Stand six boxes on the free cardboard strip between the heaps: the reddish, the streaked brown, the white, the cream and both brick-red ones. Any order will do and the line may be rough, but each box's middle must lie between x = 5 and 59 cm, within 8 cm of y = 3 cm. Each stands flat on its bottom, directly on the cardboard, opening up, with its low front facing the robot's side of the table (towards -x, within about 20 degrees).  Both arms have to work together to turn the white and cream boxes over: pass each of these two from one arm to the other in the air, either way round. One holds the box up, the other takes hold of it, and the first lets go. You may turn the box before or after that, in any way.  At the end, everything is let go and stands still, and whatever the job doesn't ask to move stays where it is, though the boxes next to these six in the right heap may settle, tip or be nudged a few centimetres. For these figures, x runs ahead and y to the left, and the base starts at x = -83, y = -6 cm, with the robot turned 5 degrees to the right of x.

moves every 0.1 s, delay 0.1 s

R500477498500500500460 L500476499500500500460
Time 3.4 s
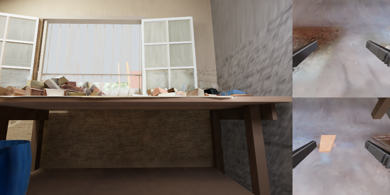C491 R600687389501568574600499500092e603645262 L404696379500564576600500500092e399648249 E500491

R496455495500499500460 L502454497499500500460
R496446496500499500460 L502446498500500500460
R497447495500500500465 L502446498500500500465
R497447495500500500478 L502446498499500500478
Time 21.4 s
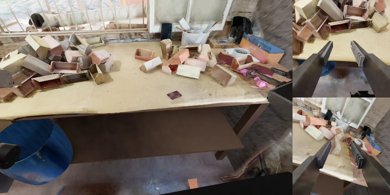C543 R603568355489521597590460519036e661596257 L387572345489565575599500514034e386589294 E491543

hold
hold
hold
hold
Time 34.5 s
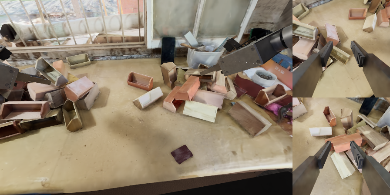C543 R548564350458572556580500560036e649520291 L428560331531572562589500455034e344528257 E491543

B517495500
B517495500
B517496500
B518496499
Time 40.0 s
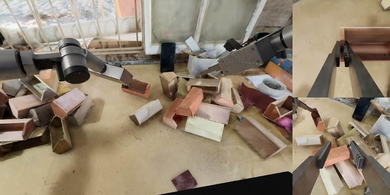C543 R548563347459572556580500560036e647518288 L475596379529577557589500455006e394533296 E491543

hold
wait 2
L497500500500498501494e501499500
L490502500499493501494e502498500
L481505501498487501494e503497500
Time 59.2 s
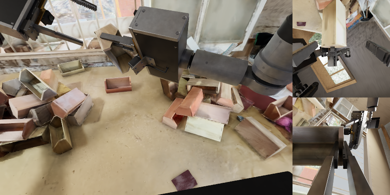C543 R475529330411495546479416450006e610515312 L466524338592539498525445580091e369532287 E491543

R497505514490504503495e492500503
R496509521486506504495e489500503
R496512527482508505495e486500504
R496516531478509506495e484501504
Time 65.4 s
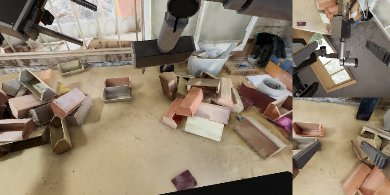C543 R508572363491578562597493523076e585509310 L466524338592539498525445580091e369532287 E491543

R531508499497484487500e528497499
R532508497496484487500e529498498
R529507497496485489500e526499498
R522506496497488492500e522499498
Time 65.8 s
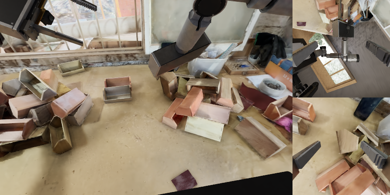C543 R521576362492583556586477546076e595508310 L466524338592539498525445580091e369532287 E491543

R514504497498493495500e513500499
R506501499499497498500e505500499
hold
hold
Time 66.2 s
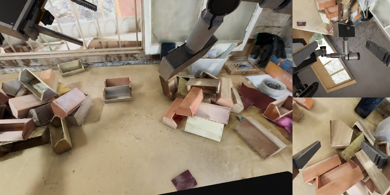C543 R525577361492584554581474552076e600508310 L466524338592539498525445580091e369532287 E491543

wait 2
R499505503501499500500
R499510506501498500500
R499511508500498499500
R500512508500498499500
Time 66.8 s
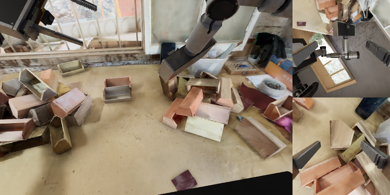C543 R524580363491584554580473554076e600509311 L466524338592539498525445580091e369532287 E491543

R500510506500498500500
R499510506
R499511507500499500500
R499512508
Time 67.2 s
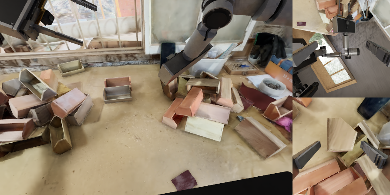C543 R524585366490584554579473556076e600512313 L466524338592539498525445580091e369532287 E491543

R499511508
R499507505
R499507505
R499510507
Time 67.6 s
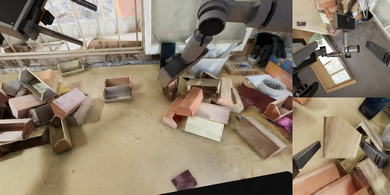C543 R524589369490584554579473556076e600515315 L466524338592539498525445580091e369532287 E491543

R499512507
R499509505
R499504503500499500460
R499501501500499500460
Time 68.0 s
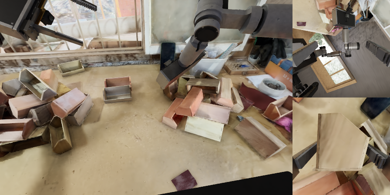C543 R523592371490584554578473556066e599516316 L466524338592539498525445580091e369532287 E491543

R500499500500500500460
R501499500500500500460
R500500500500500500460
R500500500500500500460
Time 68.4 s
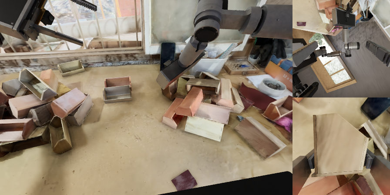C543 R523592371489583554578473557052e599517316 L466524338592539498525445580091e369532287 E491543

R500499500500500500460
R496492502
R492485503
R483470507
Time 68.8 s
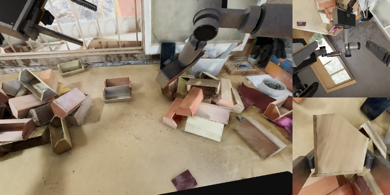C543 R522590372490584554578473556052e597516315 L466524338592539498525445580091e369532287 E491543

R476456510
R479464497503493502490
R486477485506486504490
R490481483506483504490
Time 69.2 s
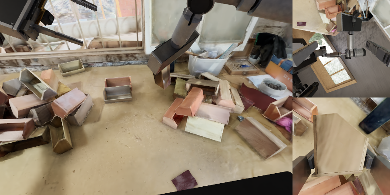C543 R513575370480580556570472565052e597512313 L465524338592539498525445580091e369532287 E491543

R490481483506483504490
R490481482506484505490
R490481482506484505490
R490481483506484505490
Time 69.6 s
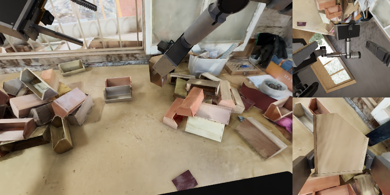C543 R509568364463574556556470577052e607512311 L466524338592539498525445580091e369532287 E491543

R490481483506483505490
R490481482506483505490
R490481482506484505490
R490481482506484505490
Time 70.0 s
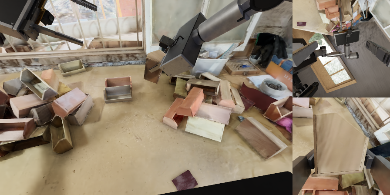C543 R504560356444566551537465586052e617515310 L466524338592539498525445580091e369532287 E491543

R490482482506484505490
R490482481506484505490
R490481481506483505490
R490482482506484505490
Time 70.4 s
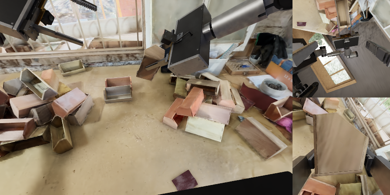C543 R500552348429557541517458589052e624520310 L466524338592539498525445580091e369532287 E491543

R490482482505484505490
R490482481505483505490
R490481481505483505490
R490482482505484505490
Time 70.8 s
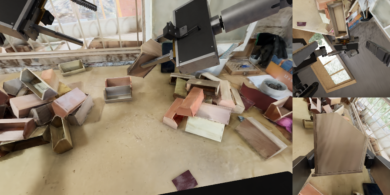C543 R495543338415548523495449586052e627528312 L466524338592539498525445580091e369532287 E491543

R490482481506484505490
R491484483505486504490
R492486486503488503490
R496493492502493502490
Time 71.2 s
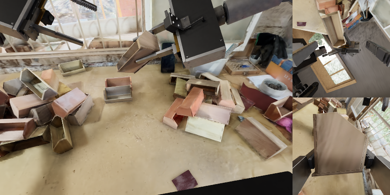C543 R491537332410542510482443580052e626533315 L466524338592539498525445580091e369532287 E491543

R499498498
hold
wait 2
L501500500501501500500e502499501
L501502500504502501500e502498501
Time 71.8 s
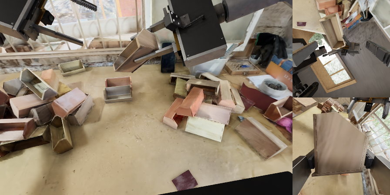C543 R491537332409542509482443580052e625534316 L466525338592539498526445579091e370532287 E491543

L502504500509504502500e502497501
L503505500513506503500e503497501
L504507500516507504500e504496501
L504509500518509504500e503496500
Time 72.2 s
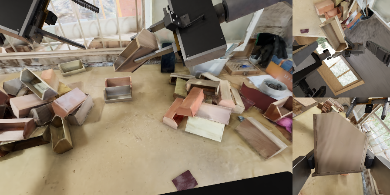C543 R491537332409542509482443580052e625534316 L467527338590543498534433566091e371531288 E491543

L504510499520511505500e504495500
L505510499522511505500e504495500
L505511500523512505500e504495500
L504511500523513505500e505495501
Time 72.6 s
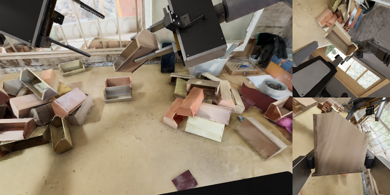C543 R491537332409542509482443580052e625534316 L469532337586550498548419534091e372529288 E491543

L503511500523514506500e505494501
L503511500522514506500e506494501
L503511500521514505500e505495500
L502510500520514505500e504495500
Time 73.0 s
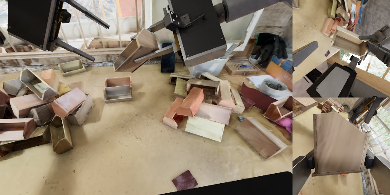C543 R491537332409542509482443580052e625534316 L470537338582557499557418495091e374527288 E491543

L502509500517512505500e504495500
L502507500515510504500e504496500
L501506500512509503500e503497500
L501504500509507503500e503497500
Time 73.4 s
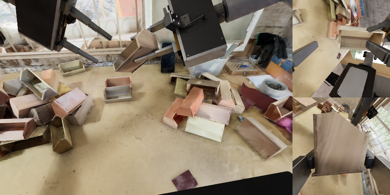C543 R491537332409542509482443580052e625534316 L471541338578562500559426467091e375526288 E491543

L501502500505504502500e502498500
Le501499500
hold
hold
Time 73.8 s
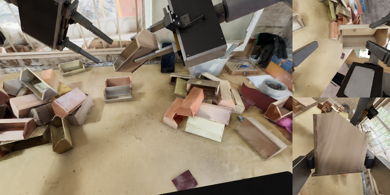C543 R491537332409542509482443580052e625534316 L471541338577563500559428462091e375526288 E491543

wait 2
L502503498500498500460
L504506497501496500460
L508508498501496500460
L512510500500498500466
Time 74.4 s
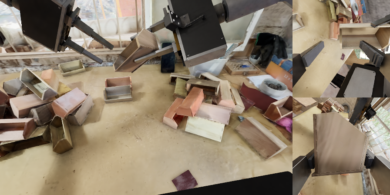C543 R491537332409542509482443580052e625534316 L473543336577563504560429464055e374526287 E491543

L513511500500499500479
L511511501500498500491
L510509500
L507506500
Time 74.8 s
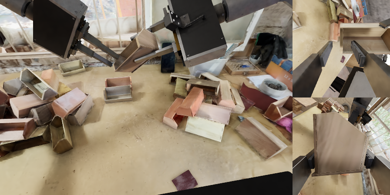C543 R491537332409542509482443580052e625534316 L478548337577563505561429465034e374527288 E491543

L506504500
L505504501
L505503501
L504503501
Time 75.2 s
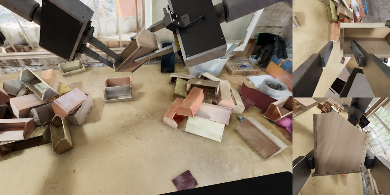C543 R491537332409542509482443580052e625534316 L480550337577563505561429465034e374528288 E491543

L504503500
L503503500
L504502500
L503501501
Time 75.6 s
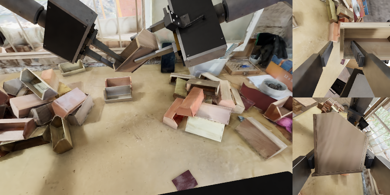C543 R491537332409542509482443580052e625534316 L482551337577563505561429465034e375528289 E491543

L501500500500500500466
L500500500500500500466
L500500500500500499477
L500500500500500500490
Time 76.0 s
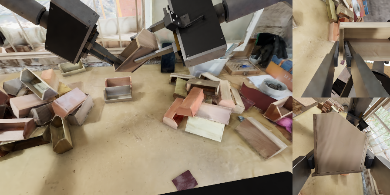C543 R491537332410542509482443580052e625534316 L482552337577563505561429465006e375528289 E491543

L500499500500500500495
L500499500500500500495
L500500500500500500495
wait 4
R500500500500500500525
R500500500500500500525
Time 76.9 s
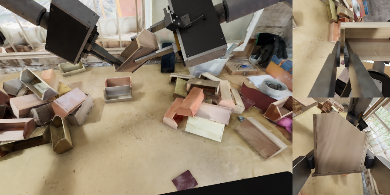C543 R491537332409541509482443580056e625534316 L482552337577563505561429465006e375529289 E491543

R500499500500500500520
R500500500500500500507
hold
hold
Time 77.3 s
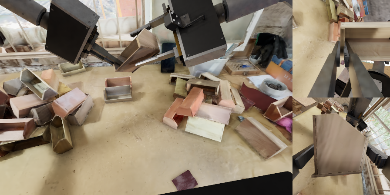C543 R491537332409541509482443580076e626535315 L482552337577563505561429465006e375529289 E491543

hold
R505497499
R511494499
R513494499
R513494499
R509495500
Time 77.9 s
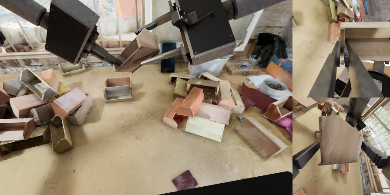C543 R496535332409541509482443580076e628535314 L482552337577563505561429465006e375529289 E491543

R509495500
R511495499
R513494499
R512494499
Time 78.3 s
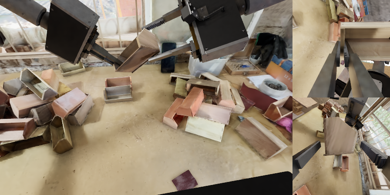C543 R501533331409541509482443580076e632535312 L482552337577563505561429465006e375529289 E491543

R511494499
R508496499
R509476499500500500506
R511456499500500500506
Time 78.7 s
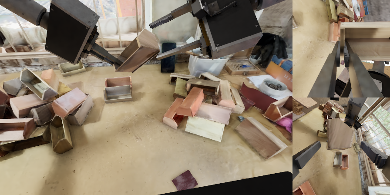C543 R505529331410542509482443580079e633533311 L482552337577563505561429465006e375529289 E491543

R507468499
R501492499
hold
hold
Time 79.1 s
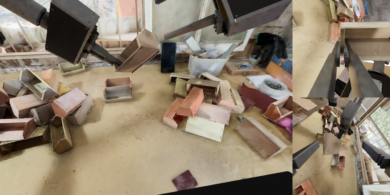C543 R506520330409541509482442580082e632529310 L482552337577563505561429465006e375529289 E491543

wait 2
L500500500e500500500
L501503500502502501495e502499501
L502506500505504503495e504498501
L503509500508506505495e506497502
L503512500510508507495e508497503
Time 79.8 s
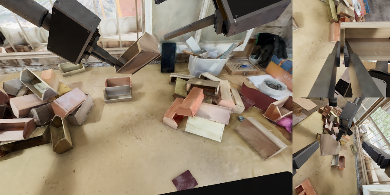C543 R506520330409541509482442580082e632529310 L483554337575566506561434457006e377528289 E491543

L504515500512510508495e510497503
L504517500513513509495e512496503
L504519501514514510495e514496504
L504520501516516511495e514495504
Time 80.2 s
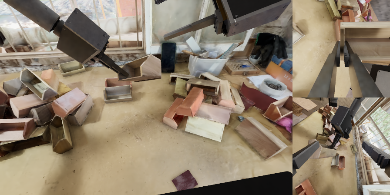C543 R506520330409541509482442580082e632529310 L484561337567574507559453434006e381527291 E491543

L503521501517518512495e515495503
L503522502518519513495e517495503
L503522502518521514495e519495504
L502521502518523515495e520495503
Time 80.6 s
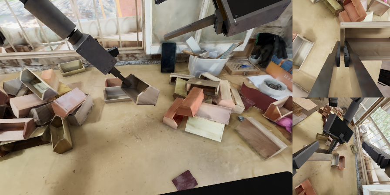C543 R506520330409541509482442580082e632529310 L486571338555583510541484410006e388525292 E491543

L501521503518524516495e521495503
L500520504517525517495e521495502
L500519504517526517495e521496502
L500518504517527517495e520496501
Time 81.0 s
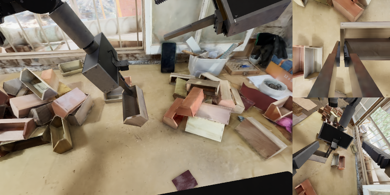C543 R506520330409541509482442580082e632529310 L486579340538591517505516401006e397523293 E491543

L499516505516527518495e521496501
L498514506514526518495e521497500
L499513506513527519495e521497500
L499511506513527519495e521497499
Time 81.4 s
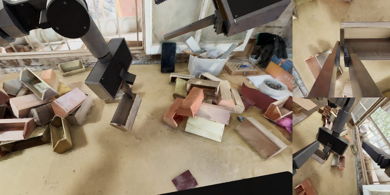C543 R506520330409541509482442580082e632529310 L485587342520594527453533418006e406522293 E491543

L499509506512526518495e519497499
L499507506510525518495e518498499
L500506506509524518495e519499498
L500505506508522517495e517499498
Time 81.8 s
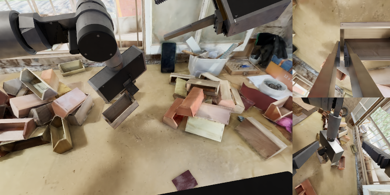C543 R506520330409541509482442580082e632529310 L485590345508593536422528444006e413521292 E491543

L500503506508520516495e516499498
L501502505507519515495e515499498
L501501504505517514495e514499498
L501501503504514513495e512499498
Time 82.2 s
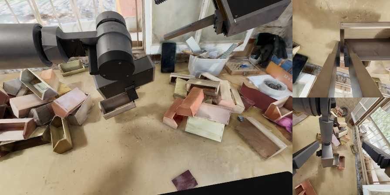C543 R506520330409541509482442580082e632529310 L485591347499590544405513471006e419521292 E491543

L501501503504512511495e510500498
L501500503503510508495e507499499
L500499502502507506495e504499499
L500499501501503503495e503500499
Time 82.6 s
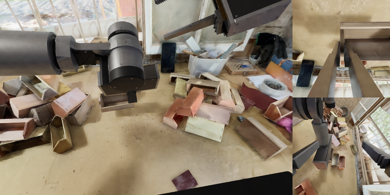C543 R506520330409541509482442580082e632529310 L485591348494587549401502486006e422521291 E491543

Le501500500
hold
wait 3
L499510506
L498520512
